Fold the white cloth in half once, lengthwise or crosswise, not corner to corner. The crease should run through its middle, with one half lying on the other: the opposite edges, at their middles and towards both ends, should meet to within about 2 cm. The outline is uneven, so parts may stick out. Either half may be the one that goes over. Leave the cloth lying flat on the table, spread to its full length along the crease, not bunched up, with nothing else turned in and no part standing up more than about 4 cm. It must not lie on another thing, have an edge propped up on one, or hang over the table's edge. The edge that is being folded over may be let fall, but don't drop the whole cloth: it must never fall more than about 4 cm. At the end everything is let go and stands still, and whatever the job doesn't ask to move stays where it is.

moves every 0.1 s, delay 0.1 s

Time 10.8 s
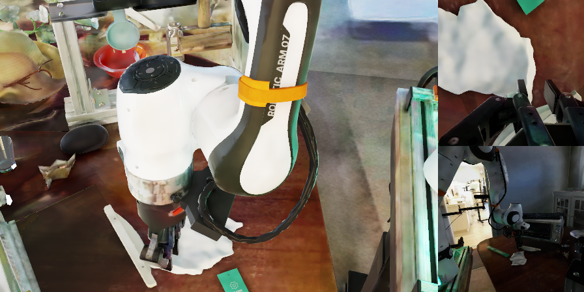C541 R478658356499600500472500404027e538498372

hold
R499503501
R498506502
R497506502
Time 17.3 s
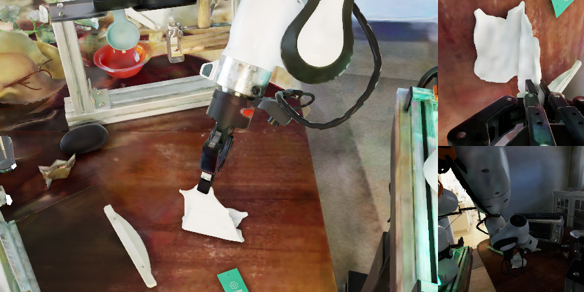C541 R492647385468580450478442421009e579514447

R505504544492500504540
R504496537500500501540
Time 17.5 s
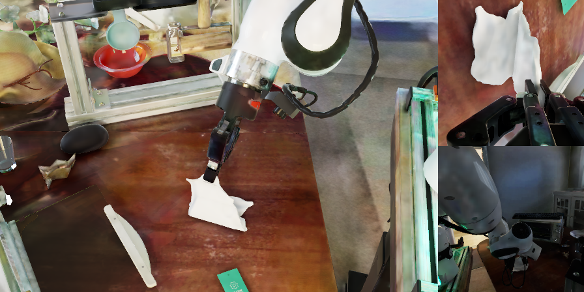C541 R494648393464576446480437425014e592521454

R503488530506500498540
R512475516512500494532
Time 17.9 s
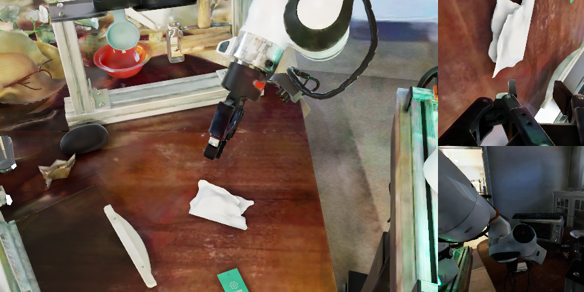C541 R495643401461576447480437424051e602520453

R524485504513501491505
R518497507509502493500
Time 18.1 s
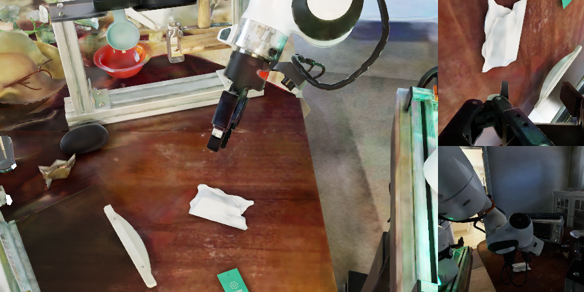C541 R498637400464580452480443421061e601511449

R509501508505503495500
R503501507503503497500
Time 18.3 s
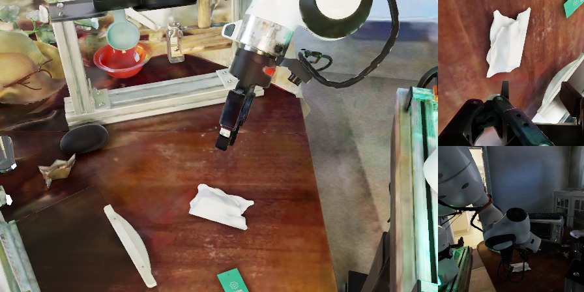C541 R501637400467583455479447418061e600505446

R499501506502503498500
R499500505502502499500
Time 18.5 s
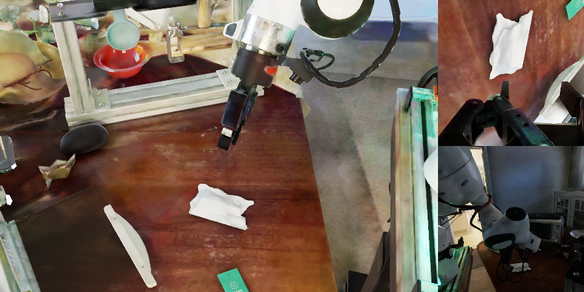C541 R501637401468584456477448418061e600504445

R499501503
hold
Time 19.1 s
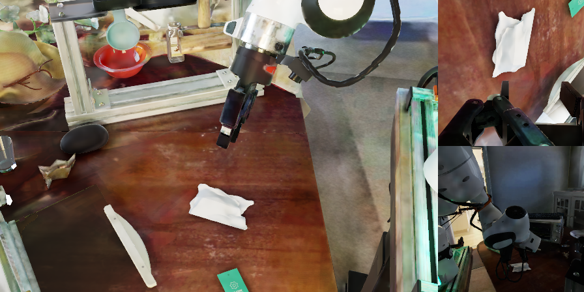C541 R501637401468585457475449417061e599503444

hold
hold
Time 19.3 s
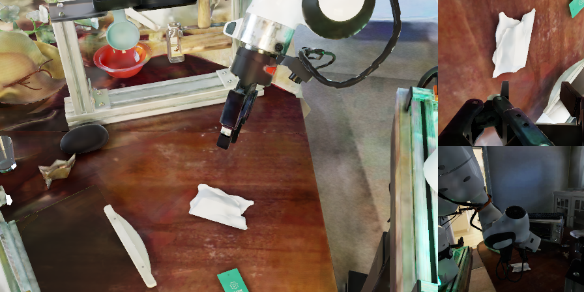C541 R501637401468585458476449417061e599503444

hold
hold
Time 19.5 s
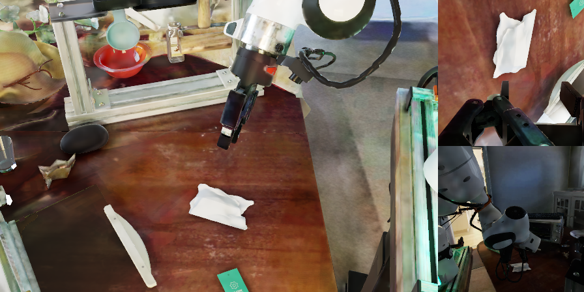C541 R501637401468585458475449417061e599503444

hold
hold
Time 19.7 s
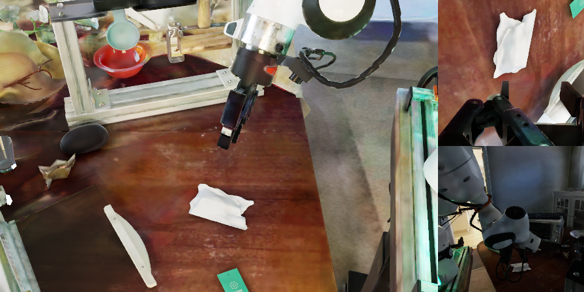C541 R501637401468585458475449417061e599503444

hold
hold
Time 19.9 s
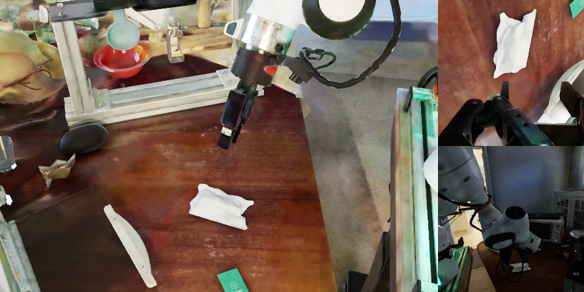C541 R501637401468585458475449417061e599503444

hold
hold
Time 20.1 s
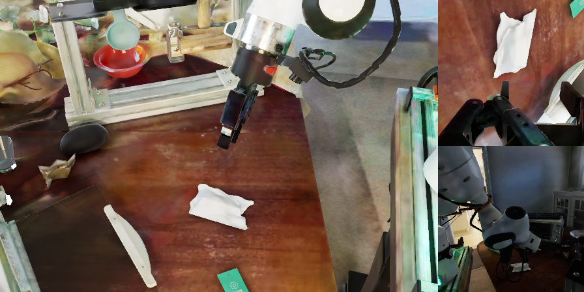C541 R501637402468585458475449417061e599503444

hold
hold
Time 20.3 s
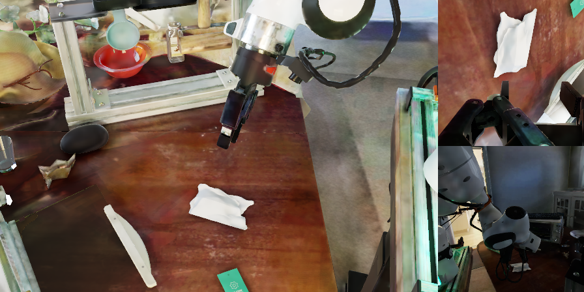C541 R501637402468585458475450417061e599503444

hold
hold
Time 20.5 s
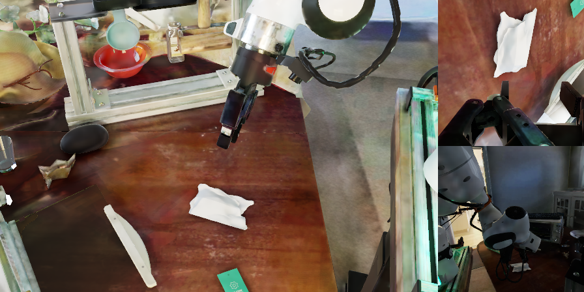C541 R501637402468585458475450417061e599503444

done
